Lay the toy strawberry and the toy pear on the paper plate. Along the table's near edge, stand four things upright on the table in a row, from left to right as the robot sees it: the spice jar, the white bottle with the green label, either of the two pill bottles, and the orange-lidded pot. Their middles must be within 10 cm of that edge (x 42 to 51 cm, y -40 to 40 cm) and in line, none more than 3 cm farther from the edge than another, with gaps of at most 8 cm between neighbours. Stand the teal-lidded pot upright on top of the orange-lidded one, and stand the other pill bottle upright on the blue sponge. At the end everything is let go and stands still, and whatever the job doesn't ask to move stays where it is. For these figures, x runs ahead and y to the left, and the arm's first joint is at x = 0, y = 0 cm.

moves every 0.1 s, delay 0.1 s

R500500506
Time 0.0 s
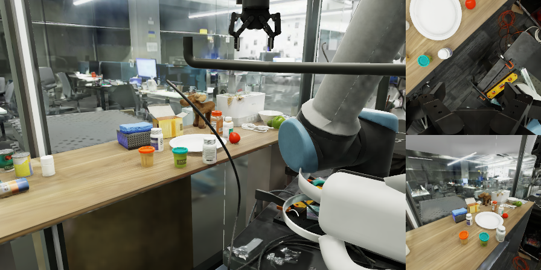C515 R540500468499600501600500503085

R501499522500497500500
R504498546500494500500
R508500571500490500500
R515504590499488500500
R523510603499487499500
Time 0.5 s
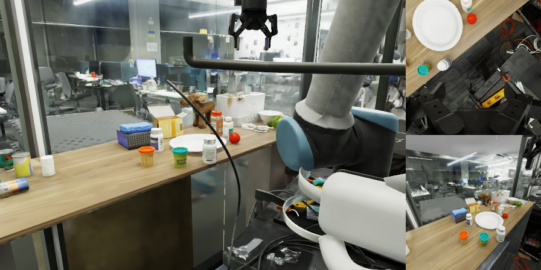C515 R542499491499600501599500514085

R534516609499486499500
R543523610500486500500
R551529605500486500500
R554533595499487500500
R552533578499489500500
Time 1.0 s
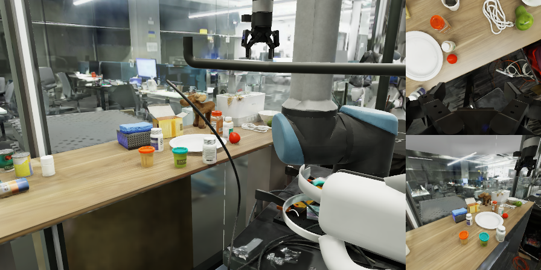C515 R562509540500600501594500535085

R543528558499491500500
R528520535500495500500
R513510515
R504504504
hold
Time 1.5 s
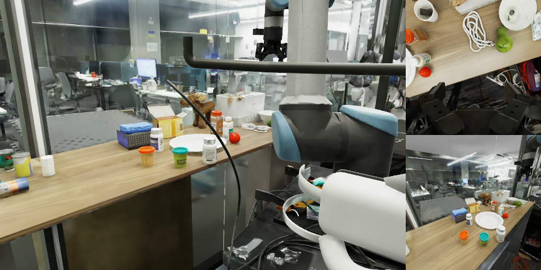C515 R573517556500600501590500543085

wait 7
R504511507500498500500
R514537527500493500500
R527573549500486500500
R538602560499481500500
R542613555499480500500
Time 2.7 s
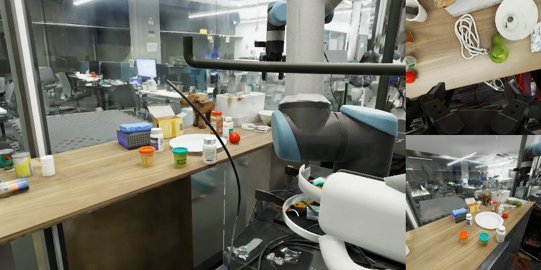C515 R584544573500600500581500558085

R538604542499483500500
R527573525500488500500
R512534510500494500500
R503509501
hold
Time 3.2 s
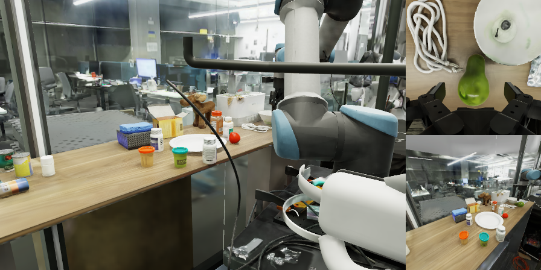C515 R592568582500600500572500569085

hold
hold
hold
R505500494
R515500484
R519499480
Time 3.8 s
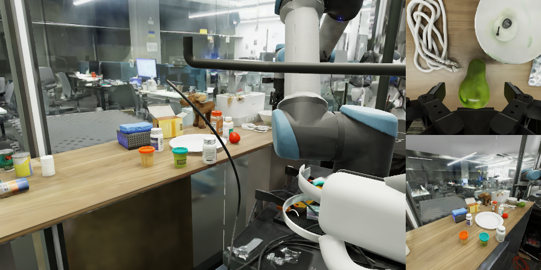C515 R594568580500600500572500569085

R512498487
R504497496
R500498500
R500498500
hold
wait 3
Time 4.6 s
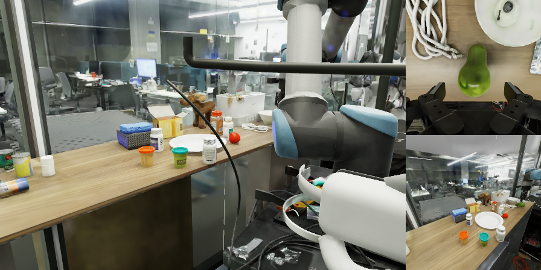C515 R597568577500600500572500569085

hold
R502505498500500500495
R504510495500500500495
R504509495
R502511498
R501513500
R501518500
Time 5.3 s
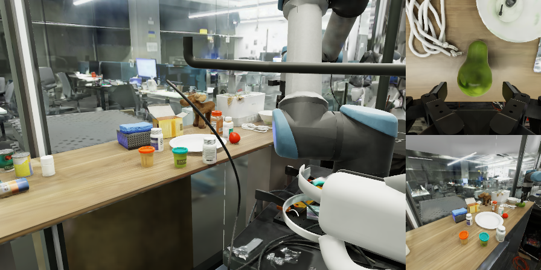C515 R598573575500600500572500569080

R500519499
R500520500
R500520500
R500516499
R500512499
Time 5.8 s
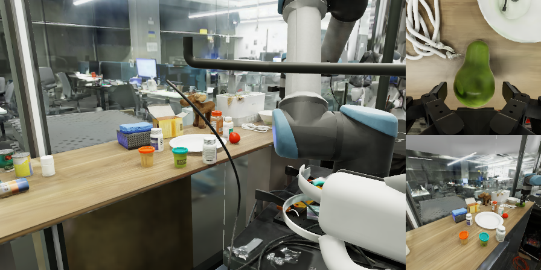C515 R598579576500600500572500569080

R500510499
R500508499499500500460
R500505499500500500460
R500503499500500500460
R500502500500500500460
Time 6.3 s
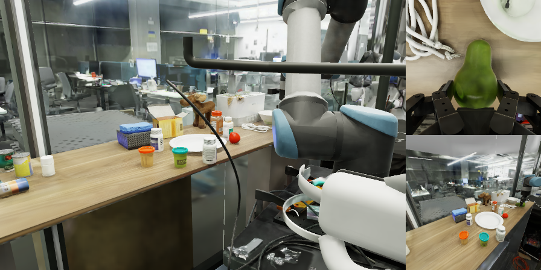C515 R598580575500600501572499569057

R500502500499500500460
R500501499499500500460
R500501500499500500460
hold
R500501500
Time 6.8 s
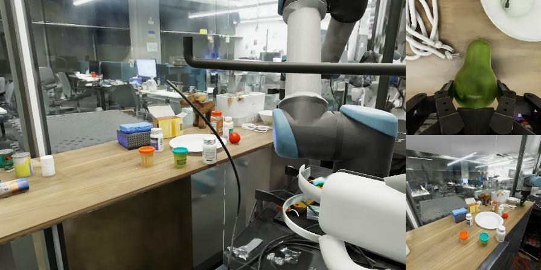C515 R598580575500600500572500569057

R500501500
R500490500
R500480501
R491460495
R482448490
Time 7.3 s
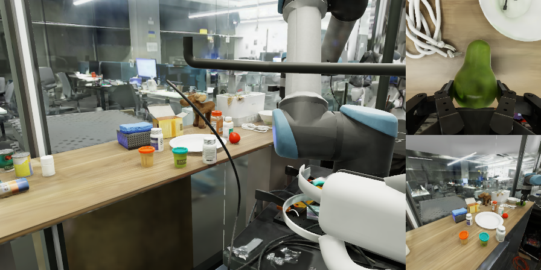C515 R597571574500600499572500569057

R469444481
R464450478
R457458473
R455461472
R453464470
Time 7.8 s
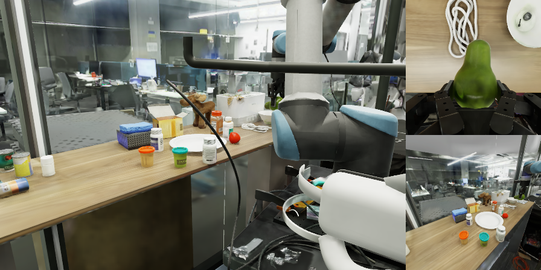C515 R581552564500600500572500569057

R453464470
R470478481
R487490491
hold
hold
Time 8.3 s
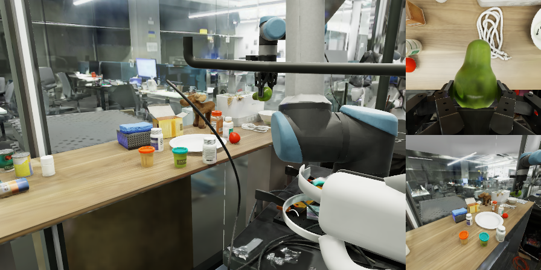C515 R569543556500600500572500569056

R483500492500499500490
R442500471500495500490
R396499441500491500490
R375499416500488500490
R419499441500492500490
R436500444500492500490
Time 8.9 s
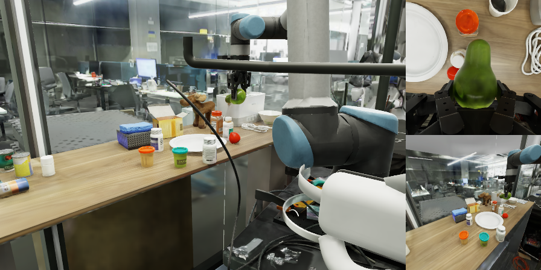C515 R530543531500600500563500578056

R457500458500495500490
R465500464501496501490
R492499491
hold
hold
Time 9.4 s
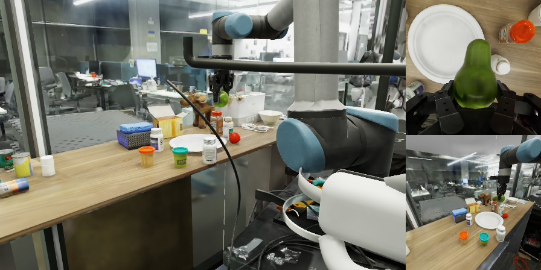C515 R520543521500600500560500580056

hold
R495509499
R485534496
R474563489
R469581480
R472578475
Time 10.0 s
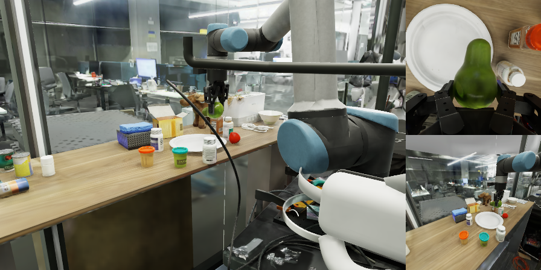C515 R511565517499600501560500580056

R481557478
R492528488
R498509496
R500502499
R500502499
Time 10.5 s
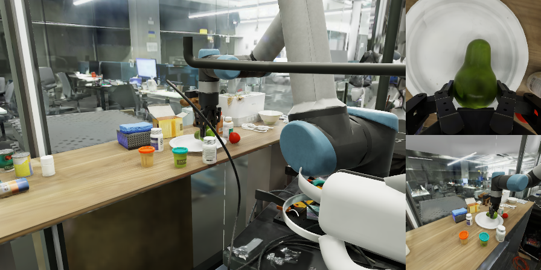C515 R508575513499600501560500580056

R500502499
R500502500
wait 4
R500505501
R500510501
R500512501
R501510500
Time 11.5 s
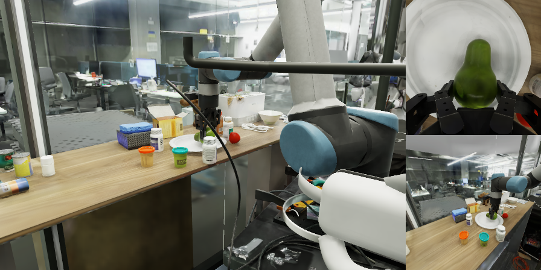C515 R508578513499600501560500580056

R501506500499500499524
R501504499499500499524
R501502500500500500524
R500501500500500500516
R500488500
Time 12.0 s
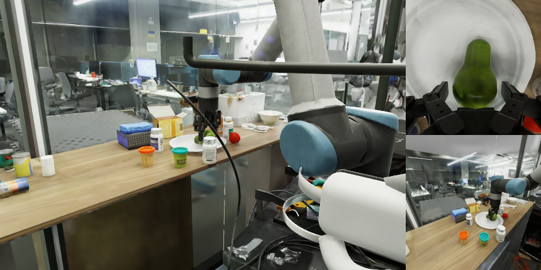C515 R508580513500600500560500580080

R500476500
R500467500
R500466501
R490455499501500501487
R479445496501500501487
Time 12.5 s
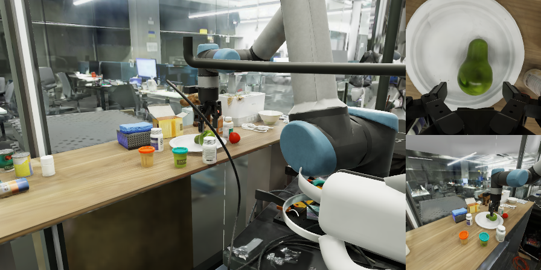C515 R506564512500600499560500580073

R482460497501500501489
R492482499
R500498501
R499498500
R499498500
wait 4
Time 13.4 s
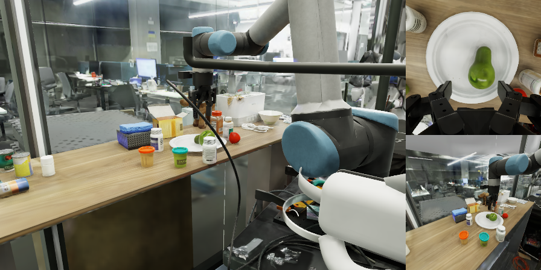C515 R503557512500600500560500580067

R474500499500497500500
R416504490500490500500
R364511472500484500500
R399512474500488499500
R432511475500492499500
R475506490500497499500
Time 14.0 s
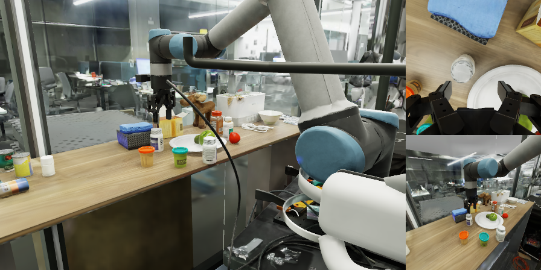C515 R465559504500600500547500588067

R481505492
R501503500
R500502500
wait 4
R501506499
R502512498
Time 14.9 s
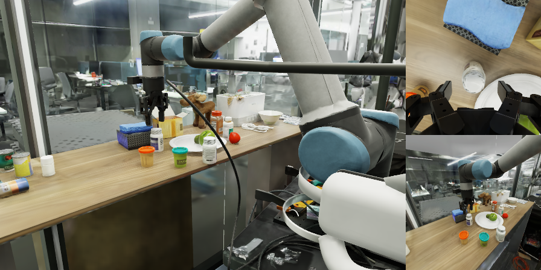C515 R460561502500600500545500589067

R501516498
R501517499
R500517499
R501518499
R501513499
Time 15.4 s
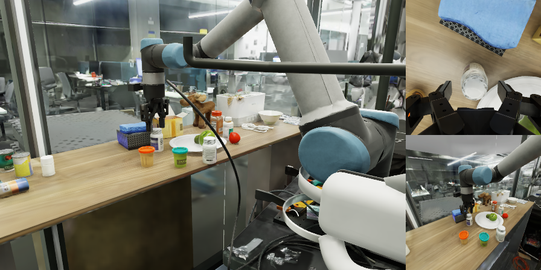C515 R460568502500600501545500589067

R501513499
R501514499
R501518500
R501518499
R501513499
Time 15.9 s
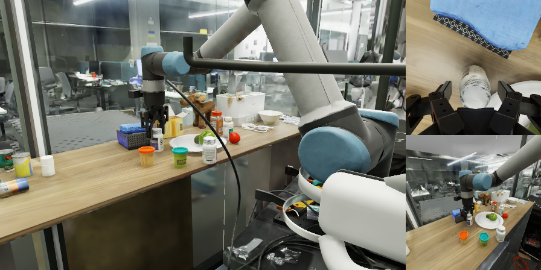C515 R460574502500600501545500589067

R501509499
R501507500
R501505500499500500460
R501503499499500500460
R501500499500500500460
